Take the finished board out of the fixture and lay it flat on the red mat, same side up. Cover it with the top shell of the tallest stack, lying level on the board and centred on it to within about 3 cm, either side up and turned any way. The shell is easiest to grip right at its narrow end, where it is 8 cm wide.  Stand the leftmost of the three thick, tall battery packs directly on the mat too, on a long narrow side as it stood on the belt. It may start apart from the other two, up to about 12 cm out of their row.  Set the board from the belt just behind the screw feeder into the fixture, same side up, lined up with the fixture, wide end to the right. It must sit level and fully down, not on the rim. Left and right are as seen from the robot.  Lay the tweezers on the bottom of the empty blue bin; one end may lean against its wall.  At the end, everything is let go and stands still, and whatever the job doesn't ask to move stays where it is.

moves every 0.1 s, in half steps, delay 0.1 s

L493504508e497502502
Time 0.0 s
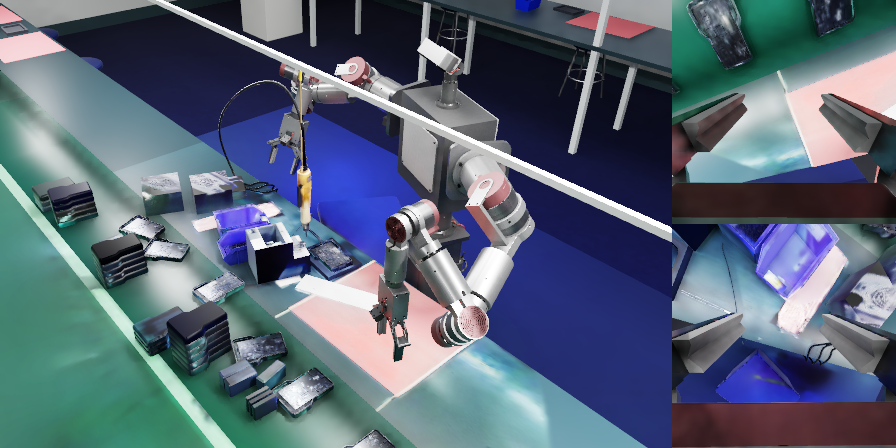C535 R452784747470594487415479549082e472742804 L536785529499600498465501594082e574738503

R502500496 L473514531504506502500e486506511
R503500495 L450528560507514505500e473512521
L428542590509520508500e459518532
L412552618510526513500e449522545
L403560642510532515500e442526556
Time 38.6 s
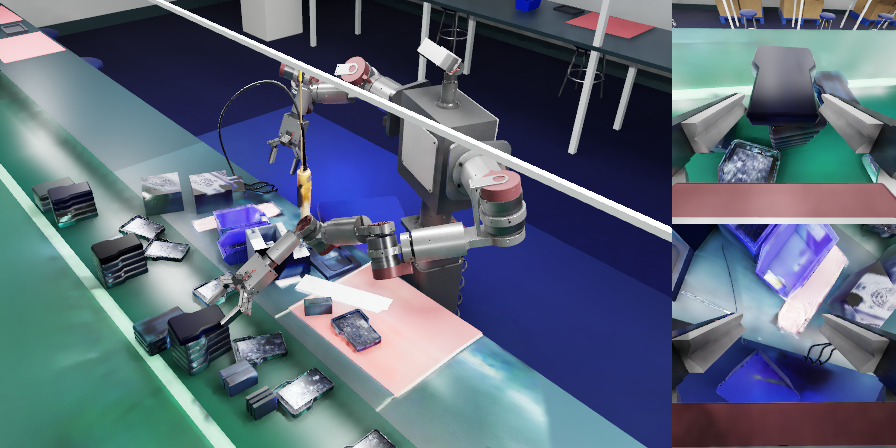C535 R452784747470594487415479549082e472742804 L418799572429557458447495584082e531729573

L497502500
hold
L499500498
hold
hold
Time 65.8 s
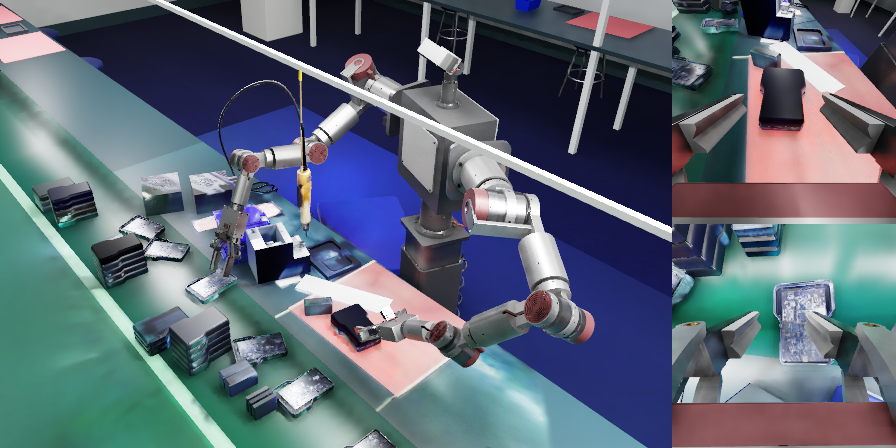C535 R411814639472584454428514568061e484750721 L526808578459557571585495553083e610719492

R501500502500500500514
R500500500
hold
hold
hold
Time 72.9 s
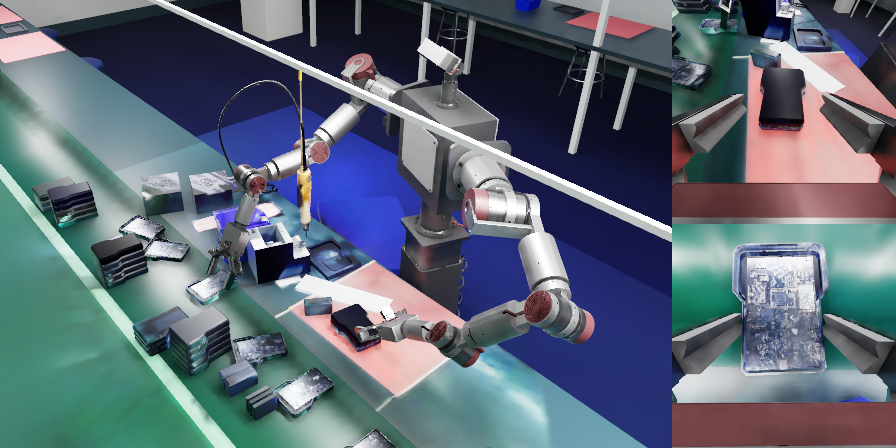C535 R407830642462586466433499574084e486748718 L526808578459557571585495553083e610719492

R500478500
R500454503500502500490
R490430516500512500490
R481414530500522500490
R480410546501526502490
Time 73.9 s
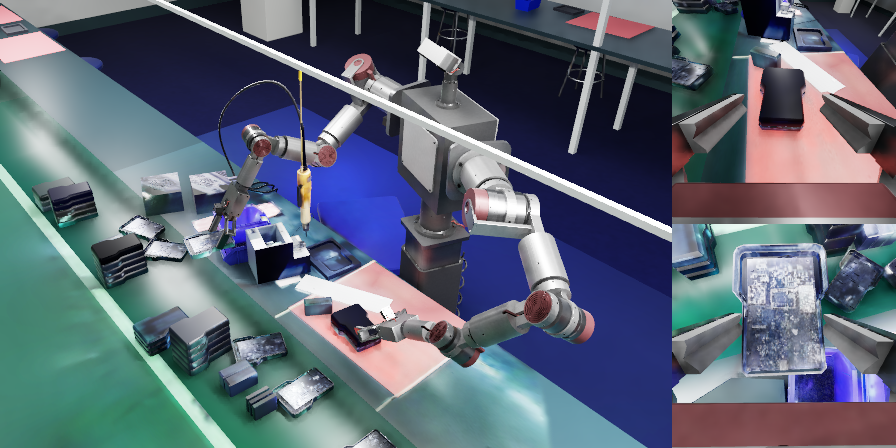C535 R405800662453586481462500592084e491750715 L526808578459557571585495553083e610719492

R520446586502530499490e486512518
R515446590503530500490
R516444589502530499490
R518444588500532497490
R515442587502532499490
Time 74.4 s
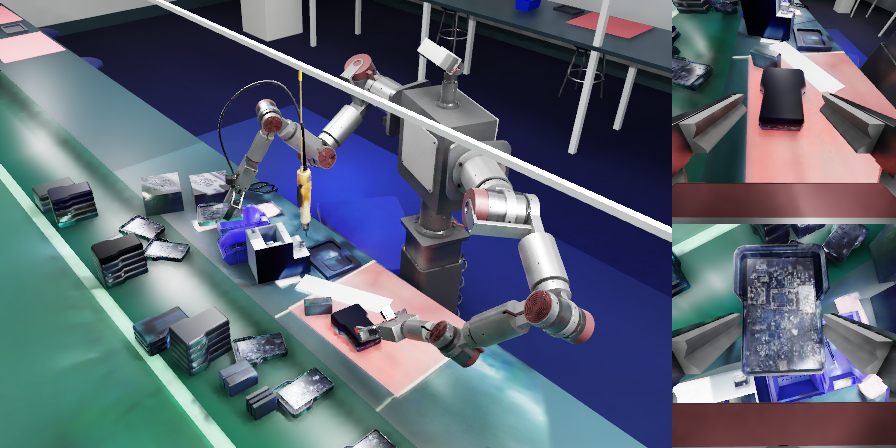C535 R412786684452588495488499599084e490752717 L526808578459557571585495553083e610719492

R515442587502530499490e469484509
R518442588500532500490e466482509
R515442590500532500490
R512450574500528500490
R509458564502524499490
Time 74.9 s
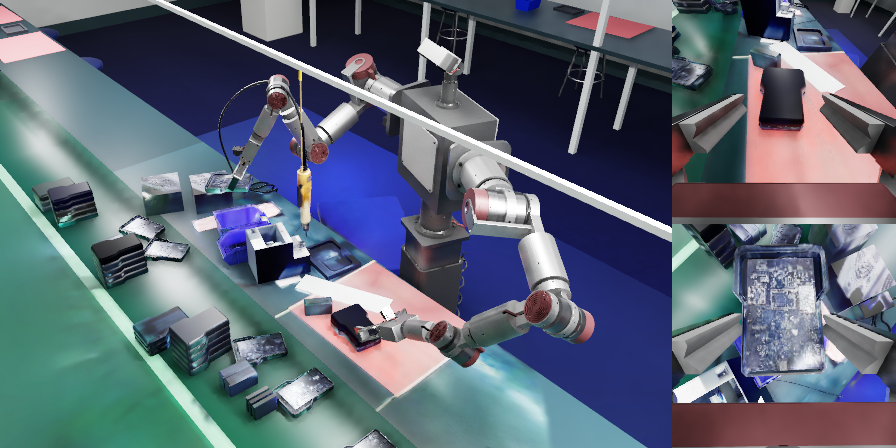C535 R417772707454588509517499599084e484748718 L526808578459557571585495553083e610719492

R504476535500512500490
R499490511e507492489
Re512496486
hold
hold
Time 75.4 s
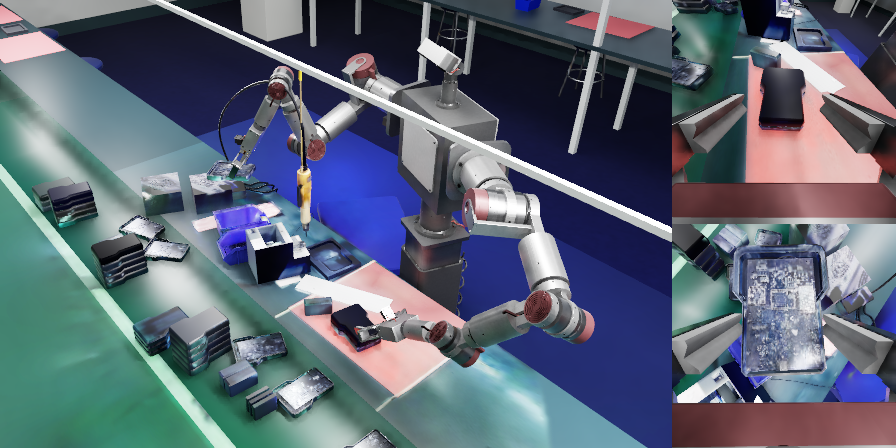C535 R417767713455588513525499597084e483745717 L526808578459557571585495553083e610719492

hold
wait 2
R506508501502502499490e503504500
R518528504503506498490e512518503
R540554509503514495490e527540509
R564580513505518493490e541558516
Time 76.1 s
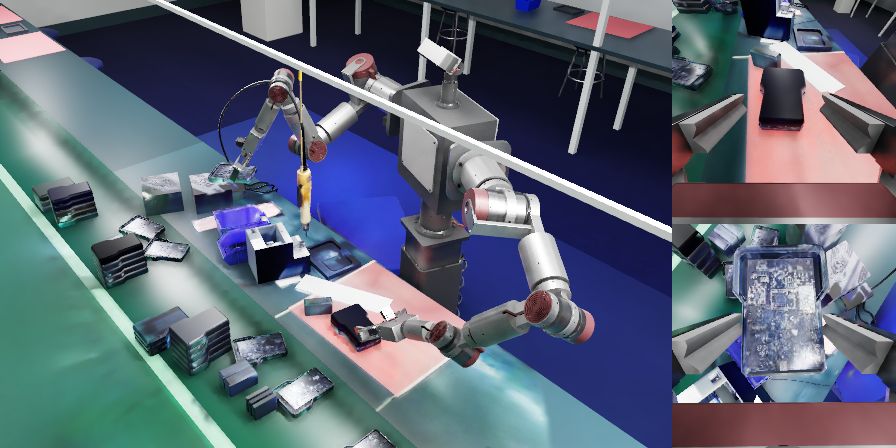C535 R420771714456588515529498596084e485748718 L526808578459557571585495553083e610719492

R583598519508522494490e557572524
R603612524509524493490e570578531
R619616529509524493490e580578537
R633614533509526493490e589574542
R641606537509524493490e596564544
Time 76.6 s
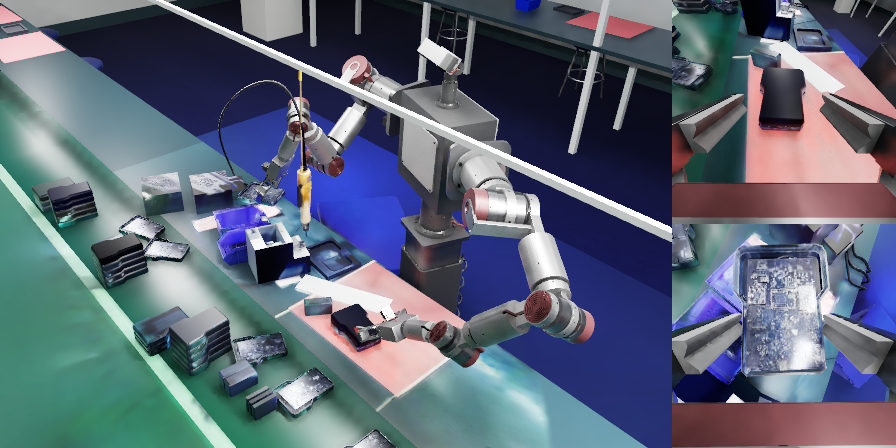C535 R444796719465589529550491586084e500765725 L526808578459557571585495553083e610719492

R645594539507522492490e597554546
R642580538507520492490e593544547
R630564536507518492490e583532541
R612548532505514493490e571522536
R587532523503512495490e555514528
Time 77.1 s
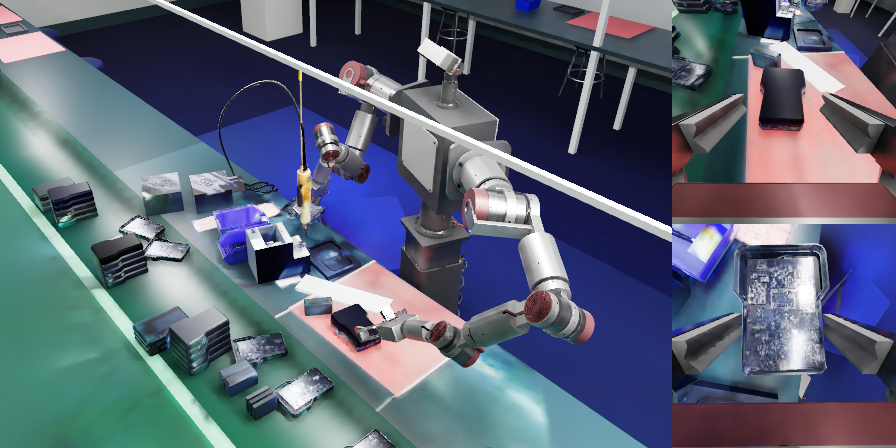C535 R477816728476588540566485574084e522777735 L526808578459557571585495553083e610719492

R552518515502506496490e534506517
R521508507e516502508
R506502501
hold
hold
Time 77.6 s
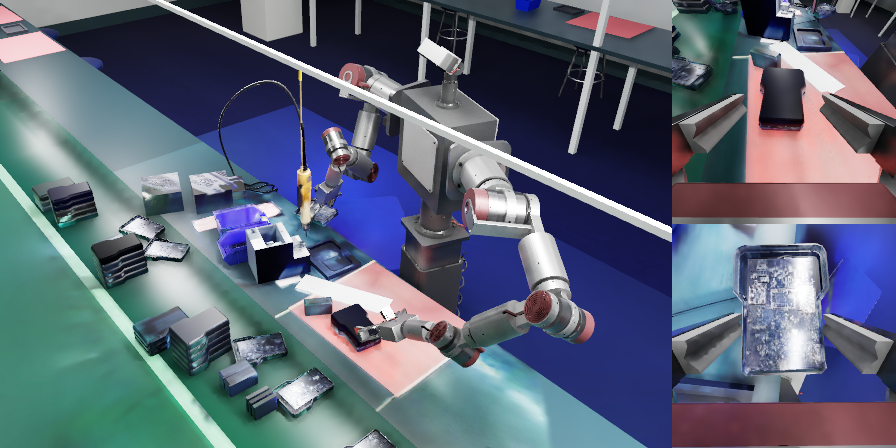C535 R487820731479588542568482571084e529778738 L526808578459557571585495553083e610719492

hold
R501500494e502500499
R500502477497500502490e497498492
R503506455494498502490e489494486
R504506434491498502490e481490476
R506504417490498500490e476486466
R511502407490498500490e474482460
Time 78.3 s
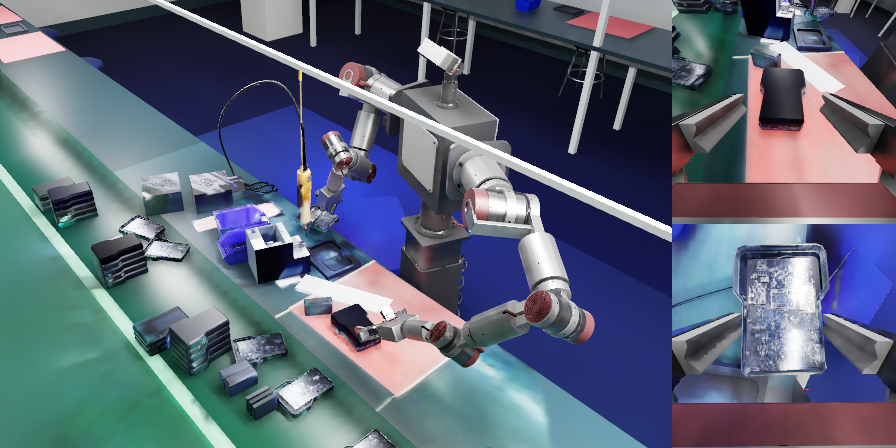C535 R488821720478590538569487571084e526777735 L526808578459557571585495553083e610719492

R516500404490498500490e471478457
R521500407491500502490e470476455
R525498415493502501490e469472453
R526494423496504501490e469468453
R527492433498508501490e471466454
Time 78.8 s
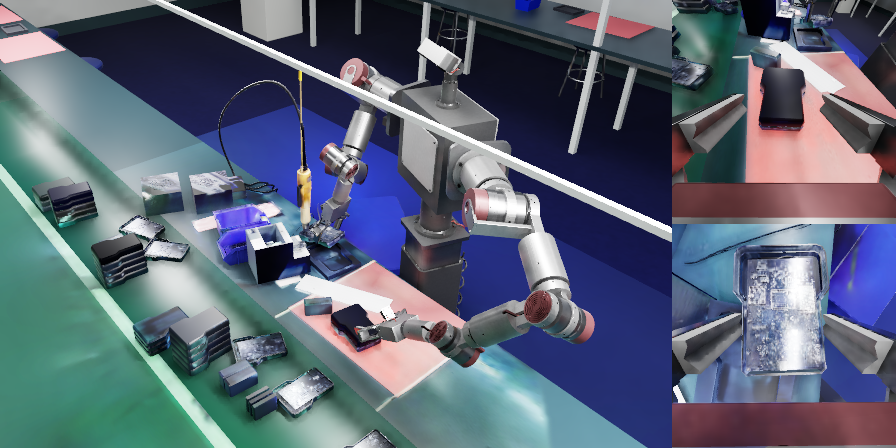C535 R494822698479592532572493569084e519771724 L526808578459557571585495553083e610719492

R525490447500508503490e474466457
R522490460501510504490e475466461
R519490470502512503490e480468465
R514490479504512502490e484470470
R510490484502512503490e486474476
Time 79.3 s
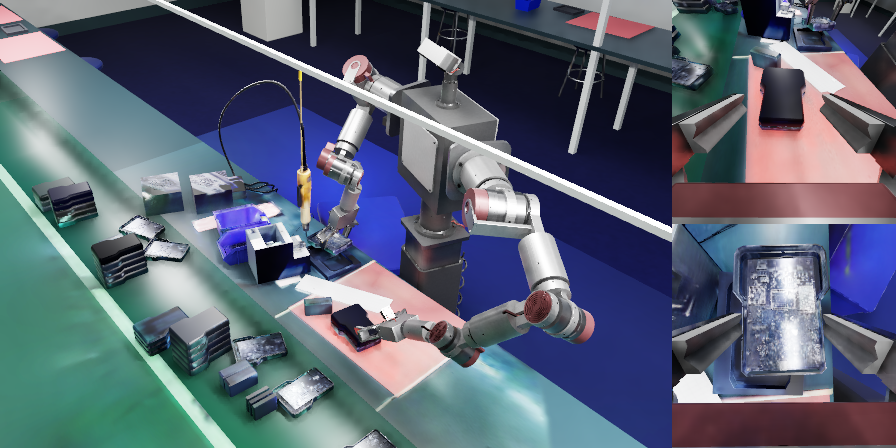C535 R500820687480592535579494561084e513763715 L526808578459557571585495553083e610719492

R507492489502508503490e489480483
R503496495e494488489
Re499496496
hold
hold
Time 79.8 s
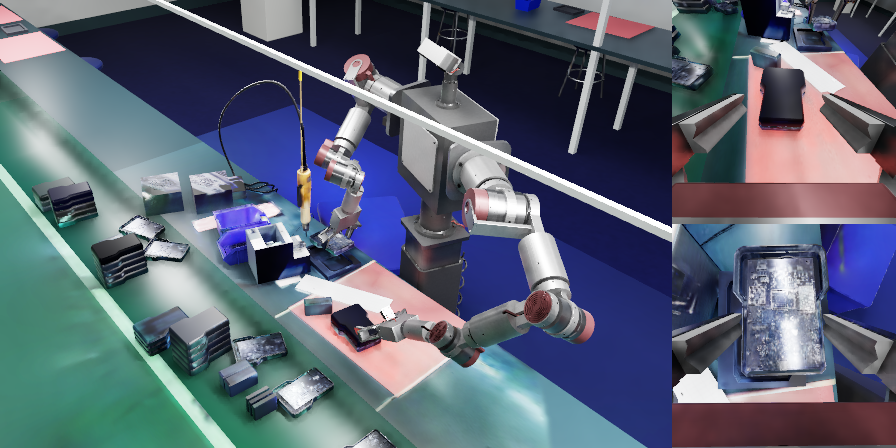C535 R501819686480591537582494557084e511760711 L526808578459557571585495553083e610719492

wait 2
R495502484496504501490e490494497
R486508453483508501490e471486495
R482508448482506499490e465486497
R487502474492502499490e480492498
R495498494
hold
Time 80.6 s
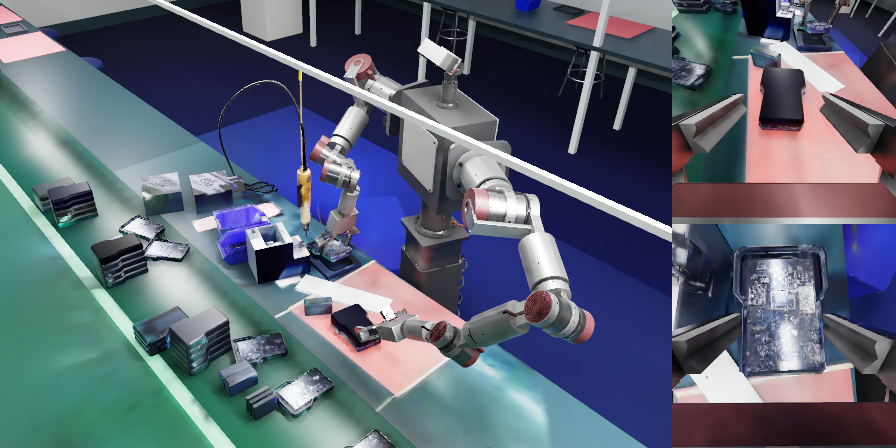C535 R499820677482594529584500554084e507758711 L526808578459557571585495553083e610719492

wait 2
R500504500
R500508500
R500510500
R498508501
R500508500
R500510500
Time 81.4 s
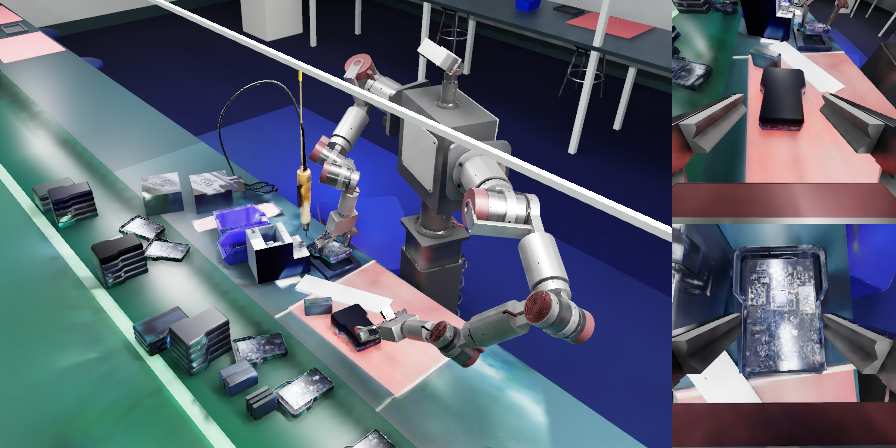C535 R499822677482594529584500554084e507758711 L526808578459557571585495553083e610719492

R501510502
R500508503
R500508500
R500508497
R502508499
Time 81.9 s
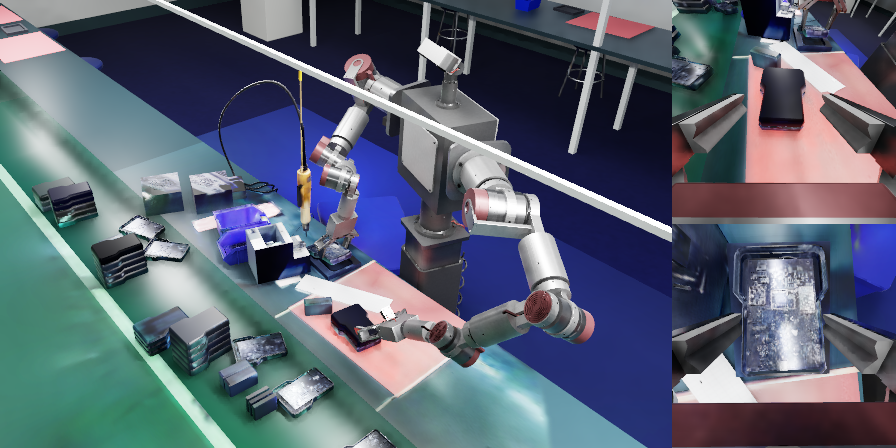C535 R499824677482594529584500554084e507759712 L526808578459557571585495553083e610719492

R500508500
R500508500
R500508500
R500508500
R502508499
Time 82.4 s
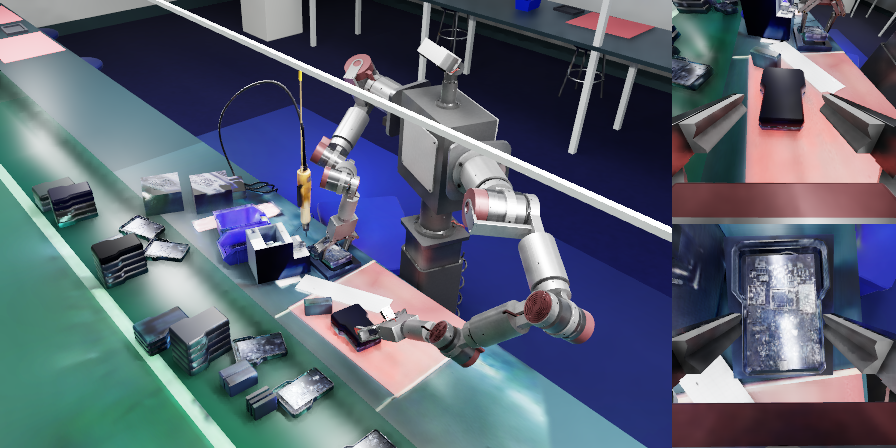C535 R499826677482594529584500554084e508759712 L526808578459557571585495553083e610719492

R501504502
R501504502
R500506500
R500506500
R501506502
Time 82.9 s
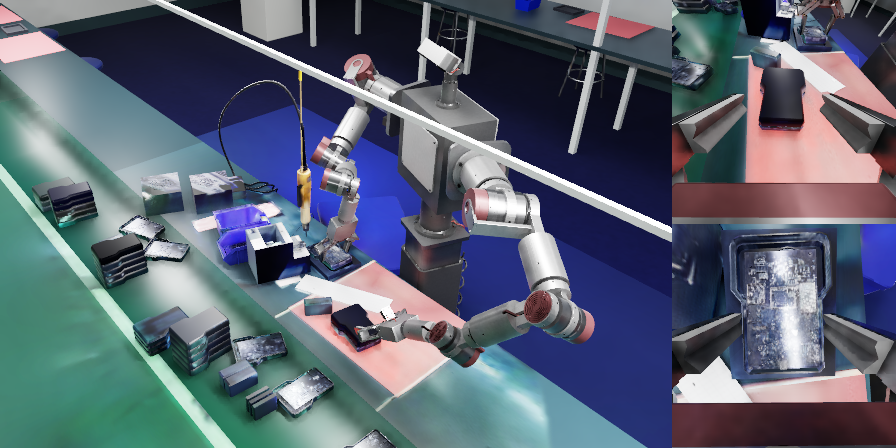C535 R499827677482594528584500554084e508759712 L526808578459557571585495553083e610719492

R501506502
R500506500
hold
R500504503
R500504503
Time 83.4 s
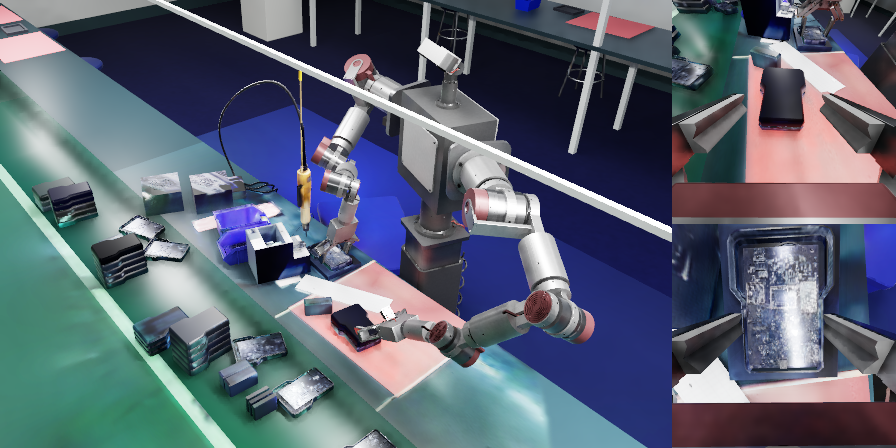C535 R499828676482594528584500554084e508760712 L526808578459557571585495553083e610719492

hold
R498504501
R498506501
R500500500
hold
hold
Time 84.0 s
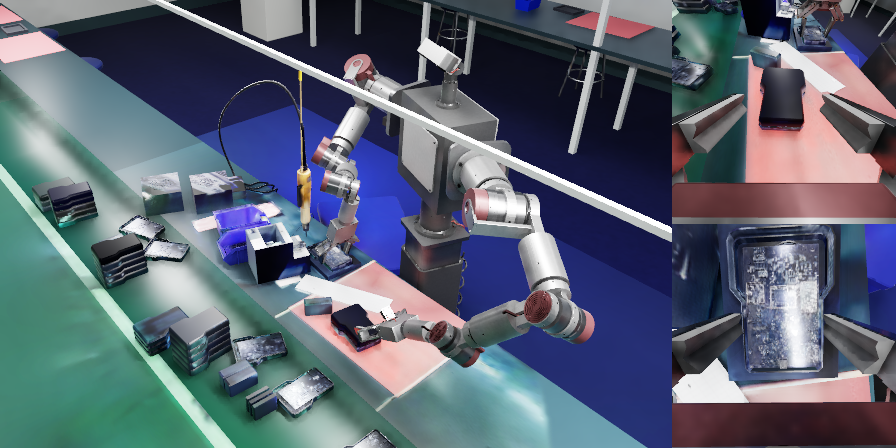C535 R499829676482594528584500554084e508760712 L526808578459557571585495553083e610719492

hold
hold
R500500500500500500514
hold
hold
hold
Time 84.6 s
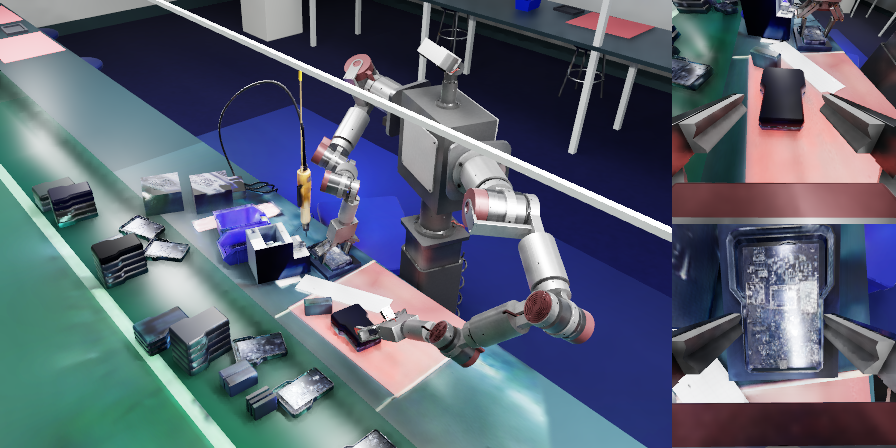C535 R499829676482594529584500554084e508760712 L526808578459557571585495553083e610719492

hold
R507500492496500498500
R514502482492500496500
R516502478491500495500
R519502475489498493500
R516500478492500493500
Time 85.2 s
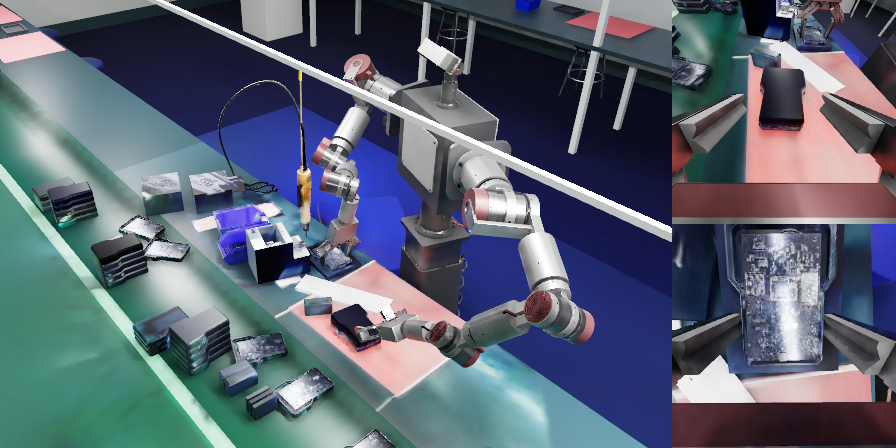C535 R501829674484596524584500554084e508760713 L526808578459557571585495553083e610719492

R518502478492500493500
R517500476491500495500
R517500476491500495500
R519498475489500493500
R517496476491500495500
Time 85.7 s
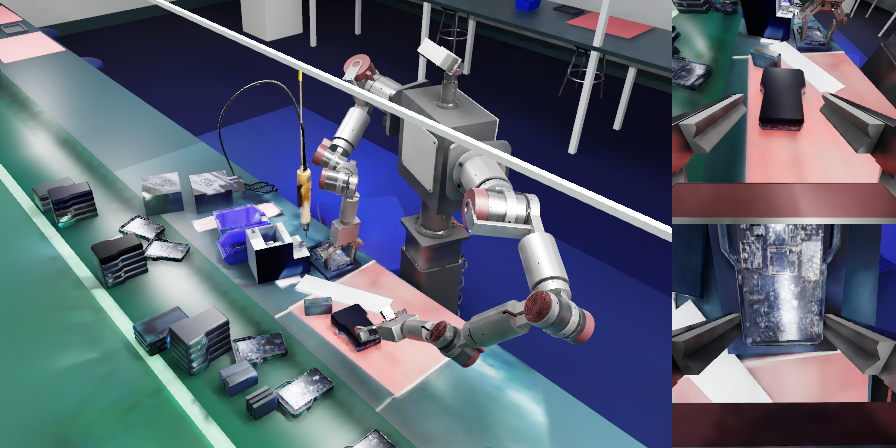C535 R505829668489598517584500554085e509760713 L526808578459557571585495553083e610719492

R510468487495500497500
R505440496e476478486
R492432509502500503500e472470481
R478432520507500505500
R486460514505500503500
